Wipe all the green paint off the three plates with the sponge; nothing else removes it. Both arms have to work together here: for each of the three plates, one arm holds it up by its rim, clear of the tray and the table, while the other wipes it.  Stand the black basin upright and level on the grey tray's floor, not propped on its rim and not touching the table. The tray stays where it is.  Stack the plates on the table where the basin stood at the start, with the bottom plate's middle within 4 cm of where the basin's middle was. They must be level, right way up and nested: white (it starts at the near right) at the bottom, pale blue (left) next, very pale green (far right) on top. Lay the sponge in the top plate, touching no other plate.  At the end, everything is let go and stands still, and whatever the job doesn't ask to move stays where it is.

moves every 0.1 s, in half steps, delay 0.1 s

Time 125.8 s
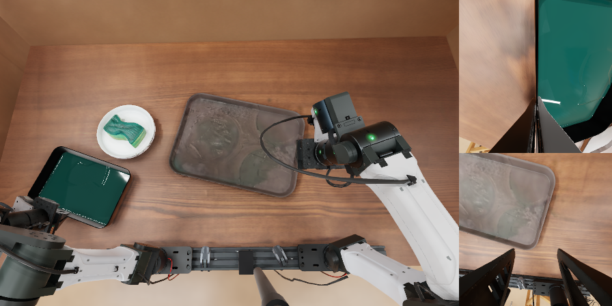C572 R552652297494597523600506503064 L380689267511597523531474591003

hold
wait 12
L488462504500502504498
L476426505503502510498
L483386510503502510498
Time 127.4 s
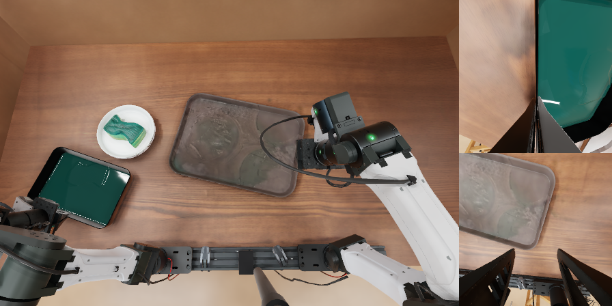C572 R552652297494597523600506503064 L380688266512597521531476592003

L488358519507502509498
L519386532510502506498
L542430541510502506498
L564462544509502499498
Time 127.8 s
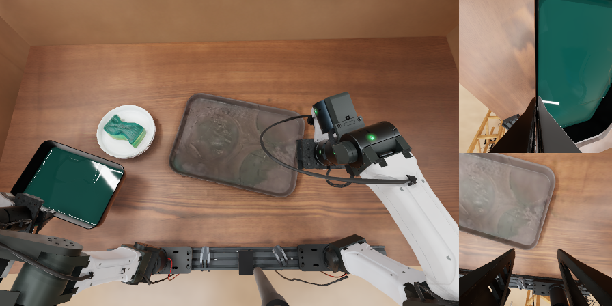C572 R552652297494597523600506503064 L382670267509598520532479592003

L562482532506500492498
L568492530506498492498
L573496534505496493498
L583494540507498494498
